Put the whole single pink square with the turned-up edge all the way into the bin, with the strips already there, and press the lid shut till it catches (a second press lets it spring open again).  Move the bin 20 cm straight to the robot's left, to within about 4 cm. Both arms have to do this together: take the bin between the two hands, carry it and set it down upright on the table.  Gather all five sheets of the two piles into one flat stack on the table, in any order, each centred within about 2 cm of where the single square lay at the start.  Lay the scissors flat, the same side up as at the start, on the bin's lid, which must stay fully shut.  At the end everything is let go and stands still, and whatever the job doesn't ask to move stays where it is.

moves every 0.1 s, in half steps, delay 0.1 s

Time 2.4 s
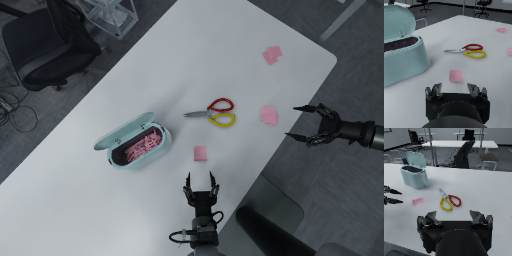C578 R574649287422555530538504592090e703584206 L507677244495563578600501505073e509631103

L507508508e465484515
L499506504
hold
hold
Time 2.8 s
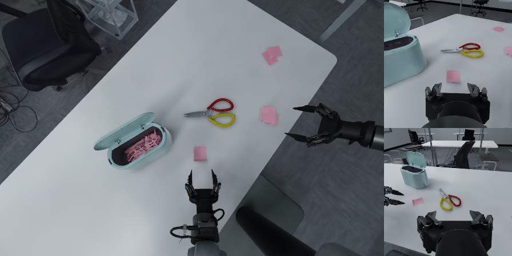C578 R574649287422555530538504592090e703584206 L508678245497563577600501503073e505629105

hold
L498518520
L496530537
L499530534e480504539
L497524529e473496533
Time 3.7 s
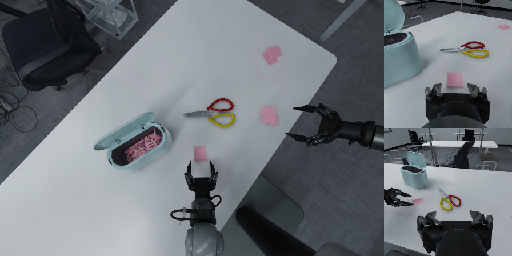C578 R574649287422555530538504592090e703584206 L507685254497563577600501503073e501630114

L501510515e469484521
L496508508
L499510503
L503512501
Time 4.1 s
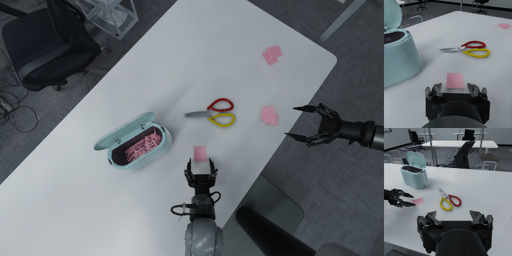C578 R574649287422555530538504592090e703584206 L507687256497563577600501503073e498628117

L503512501e480486509
L503510501e474482511
L497506499
hold
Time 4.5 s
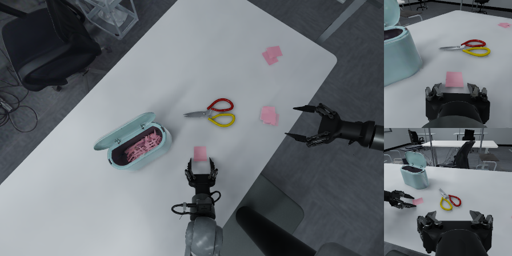C578 R574649287422555530538504592090e703584206 L507689256497563577600501503073e495627118

hold
hold
L500500500498500501469
L500500500498500501469
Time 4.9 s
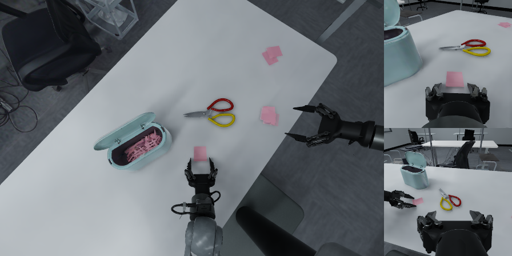C578 R574649287422555530538504592090e703584206 L507689256497563577600501503064e495626118

L500502500500500500478
L499504498500500500494
L501502497498500501494
L501502497498500501494
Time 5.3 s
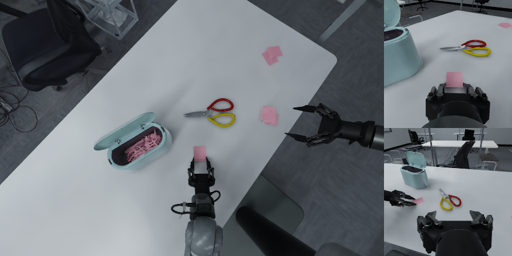C578 R574649287422555530538504592090e703584206 L507689257497563577600501503049e495626118

L502492499499500498504
L502482499
L500446500
L499412504e466468501
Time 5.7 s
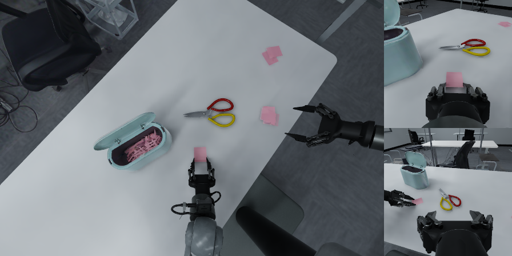C578 R574649287422555530538504592090e703584206 L507688255497565576600500503049e494626118

L497426510e470472504
L501466508
L504496501
L501496502
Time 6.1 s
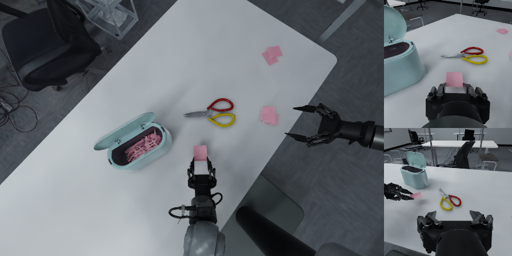C578 R574649287422555530538504592090e703584206 L507678256497564577600500503049e490622118

L501494502
L501494502
L501496502
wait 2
L482478502494494500500
L465458502489488498500
L457436511488486496500e430434542
L456440507486486496500e415410549
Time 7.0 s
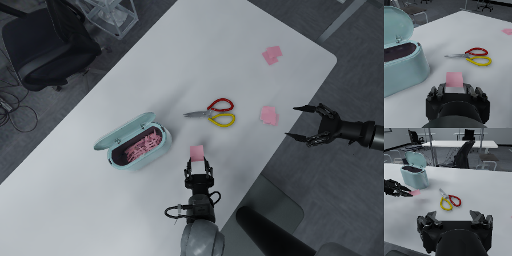C578 R574649287422555530538504592090e703584206 L503673256494569572600498510049e487619121

L451444505487486500500
L455446503487486500500
L454448501484486497500e448412544
L449446505485486499500e452408544
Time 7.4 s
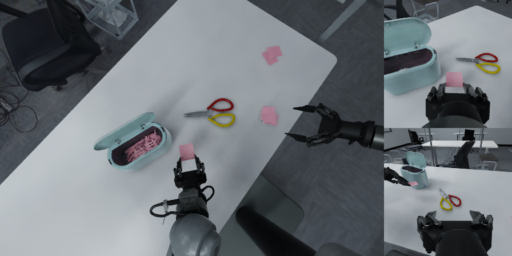C578 R574649287422555530538504592090e703584206 L495662256489577563598496521049e474604130

L441454506485484501500
L443460505486484496500
L439464507486484496500e473416537
L432466505485484499500e476408540
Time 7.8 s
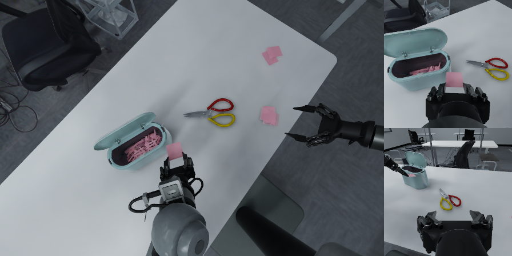C578 R574649287422555530538504592090e703584206 L485653256486584553595496532049e467588138

L430474506483484500500
L427480504484482497500
L432486505486484496500e494420538
L437490503487488500500e497422535
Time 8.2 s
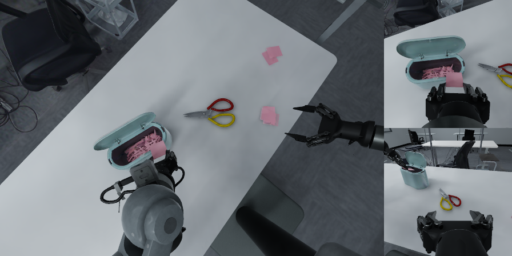C578 R574649287422555530538504592090e703584206 L472648257483590540590497544049e464572146

L448492503490490501500
L471498502496494499500
L477498502496496499500e502458516
L479500501495496498500e504450522
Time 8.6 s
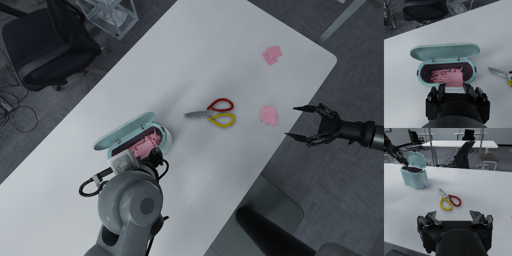C578 R574649287422555530538504592090e703584206 L466647257482592535587499549049e464563150

L472494504496494501500
L477498502496494501500
L484500502496496499500e507464519
L484498502e508454523
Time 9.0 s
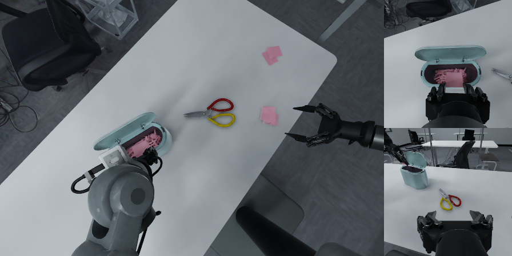C578 R574649287422555530538504592090e703584206 L462646257481593531586500551049e464556153

L477494502496496501500
L483498500
L492498503
Le505480509
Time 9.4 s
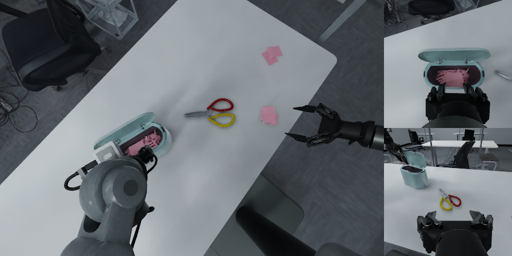C578 R574649287422555530538504592090e703584206 L459646258481594529585501553049e465551156

Le505480509
hold
hold
hold
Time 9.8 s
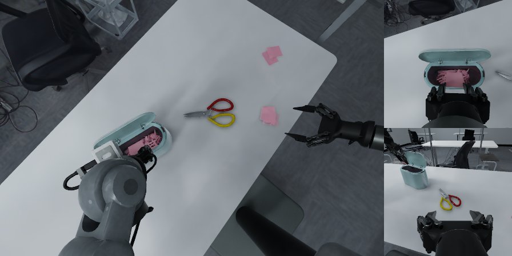C578 R574649287422555530538504592090e703584206 L459646258481594529585501553049e466549157

hold
hold
hold
hold
hold
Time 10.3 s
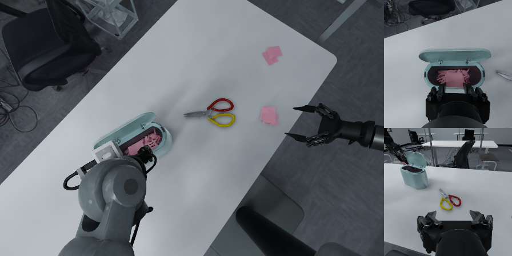C578 R574649287422555530538504592090e703584206 L459646258481594529585501553049e466549157

hold
L493528511
L486554520
L481572519
L481570519497496499500e512516547
L487542511e513490538
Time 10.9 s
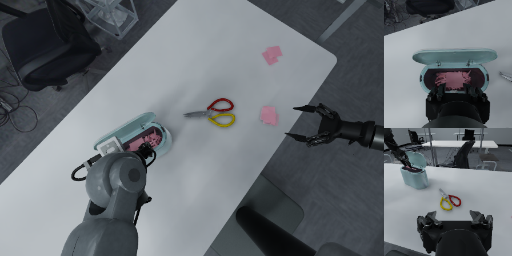C578 R574649287422555530538504592090e703584206 L457658262482594529584500554049e467554163

L486536507
L482538510
L490546508
L497530503e509496520
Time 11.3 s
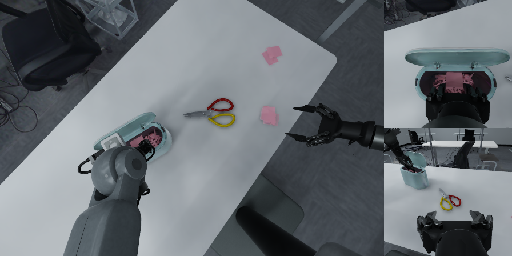C578 R574649287422555530538504592090e703584206 L455664264481594529584500554049e469555168

L495520504e509488520
L492518503
L492522501
L496522501
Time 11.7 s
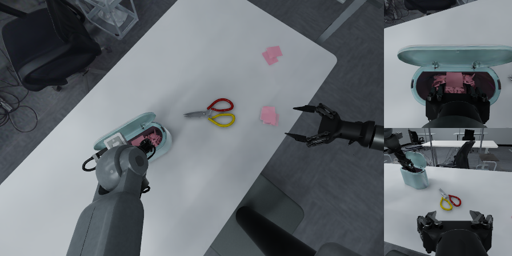C578 R574649287422555530538504592090e703584206 L454668265481594529584500554049e470555172

L499520503
L497516503e508494516
L496518501e508492516
L494514500
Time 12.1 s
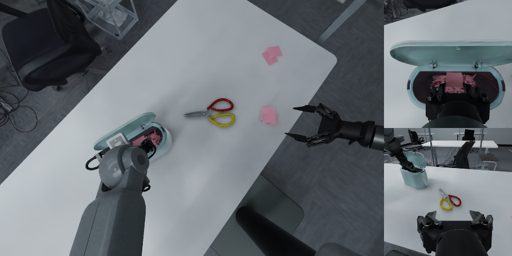C578 R574649287422555530538504592090e703584206 L454672266481594529584500554049e471556174

L496508499
L499506498
hold
hold
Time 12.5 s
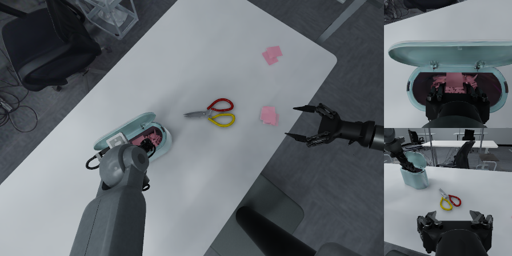C578 R574649287422555530538504592090e703584206 L453673266481594529584501554049e472556176

hold
hold
hold
L500500500500500500514
L500500500500500500514
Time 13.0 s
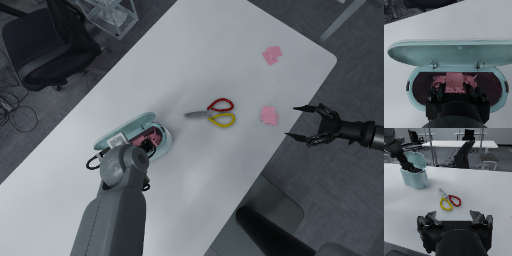C578 R574649287422555530538504592090e703584206 L453673266481594528584501554050e472556176

L500500500500500500511
hold
hold
hold
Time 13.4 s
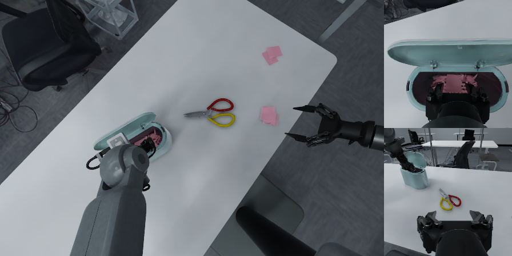C578 R574649287422555530538504592090e703584206 L453673266481594528584501554062e472556175

hold
L506452492
L511406483
L507376491
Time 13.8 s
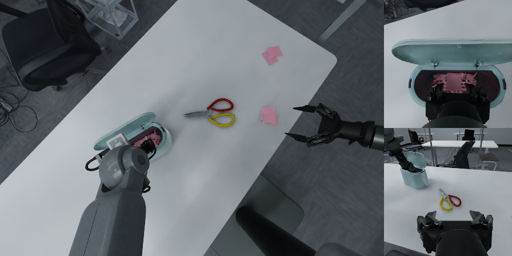C578 R574649287422555530538504592090e703584206 L454665264481594528584501555062e471551173

L508376497
L506426500
L503472501
L502502495
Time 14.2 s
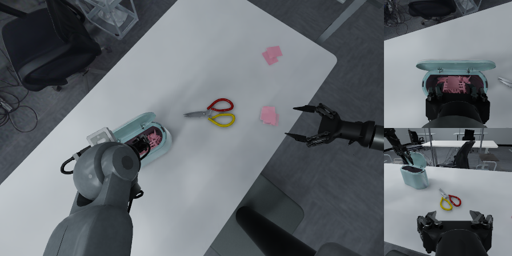C578 R574649287422555530538504592090e703584206 L455649264481594529584501554062e471541168

L501502496
L499502496
hold
hold
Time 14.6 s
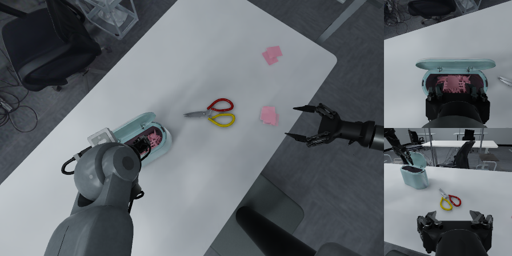C578 R574649287422555530538504592090e703584206 L455649264481594529584501554062e470541167

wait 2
L499472503514500510460
L496444506528500518460
L502432506533502520460
L508434510533504520468
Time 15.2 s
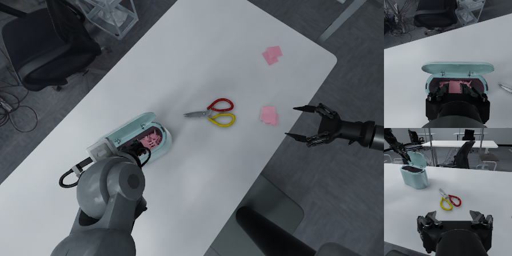C578 R574649287422555530538504592090e703584206 L453642265471586543583501555021e469539160

L503446516530504519480
L497454522530502519494
L486470532533502520500
L480482541533502520500
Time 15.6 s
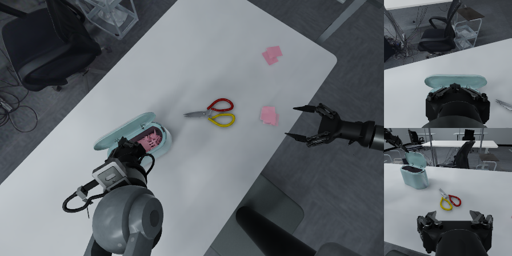C578 R574649287422555530538504592090e703584206 L451632270459568561584501554000e467539153

L475498545530500519500
L471502550530500519500
L485526529517500511500e492556513
L498546505e492550503
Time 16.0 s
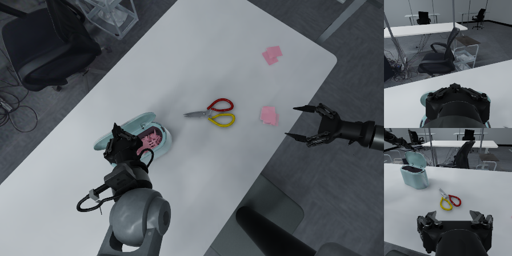C578 R574649287422555530538504592090e703584206 L446633277452550572584501555000e466545153

L516532479
L527516461
L535524449
L535532449
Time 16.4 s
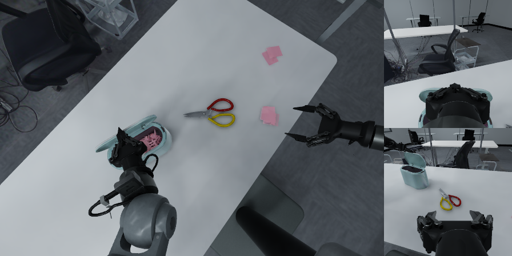C578 R574649287422555530538504592090e703584206 L448637273452548573583501555000e465550151

L535538454
L534540458e493528473
L530546464e494536477
L527550467
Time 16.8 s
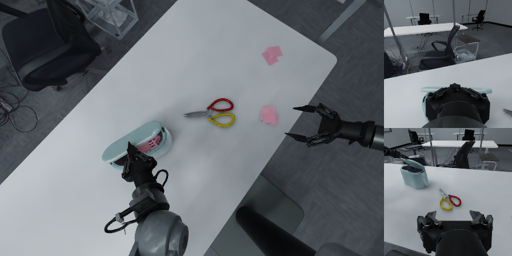C578 R574649287422555530538504592090e703584206 L455646263452549572584501555000e464553146

L520542478486502490500
L515538482472502482500
L503522497472500480500
L501524502472500480500
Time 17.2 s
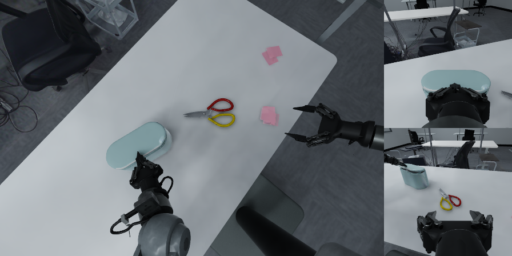C578 R574649287422555530538504592090e703584206 L458654258457563565584501555000e463555146

L499518504484500491500
L496510508e499516504
L501516504e497522499
L502520499
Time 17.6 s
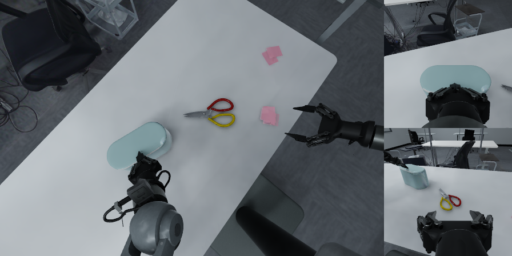C578 R574649287422555530538504592090e703584206 L458657259461571558584501554000e464554149

L503518497
L504520494
L506518494
L506518492
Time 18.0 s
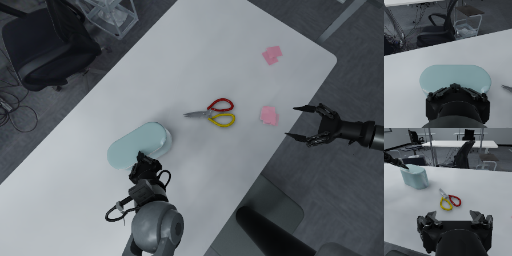C578 R574649287422555530538504592090e703584206 L458658260460570559584501555000e464556149

L504504494
L501492497
L501466497
L500442500
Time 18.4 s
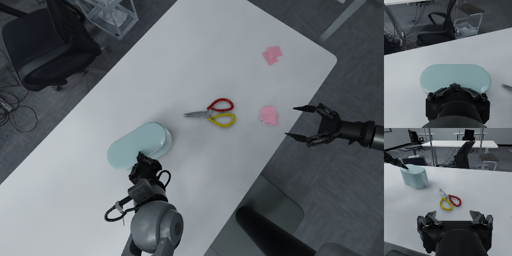C578 R574649287422555530538504592090e703584206 L458657258461572558584501555000e464555148

L500452506e499490479
L502478506e498504488
hold
hold
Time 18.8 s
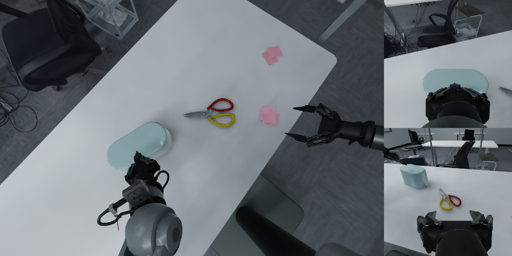C578 R574649287422555530538504592090e703584207 L458651259461572558584501555000e464553145

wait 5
R500502500e501498504
R499504504499498498500e504494518
R497508510501494497500e507488538
R495514517501492496500e510482560
R493520522500490494500e509476580
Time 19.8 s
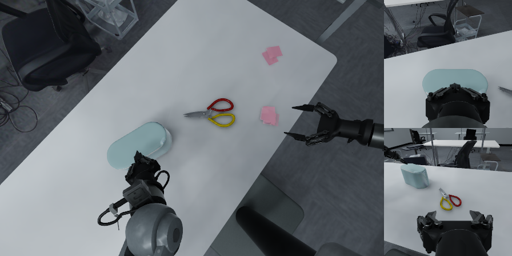C578 R573650289422556527536504593090e704582213 L458651259461571558584501555000e464553145

R486520526502488493500e507470597
R479522531504486492500e501464612
R471526533504484492500e491462626
R462528537502482493500e478460637
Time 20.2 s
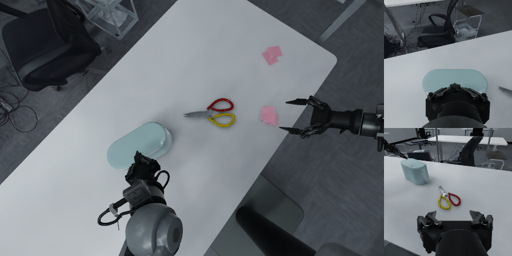C578 R570655295422559522528501596090e704576233 L458651259461571558584501555000e464553145

R451528536501482491500e465460646
R439526536503482490500e448460652
R422524532504480494500e430462652
R408526528504480494500e413466649
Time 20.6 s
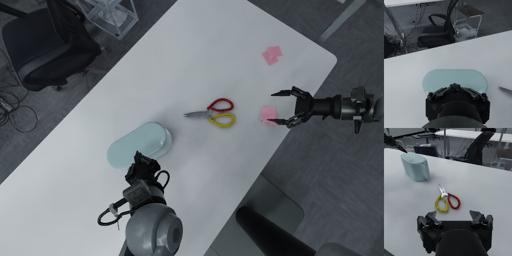C578 R561659301423562516519500598090e697569257 L458651259461571558584501555000e464553145

R397528519502480495500e396472645
R380524508501478497500e380478635
R370526497502480499500e367484623
R362528483502480499500e358492607
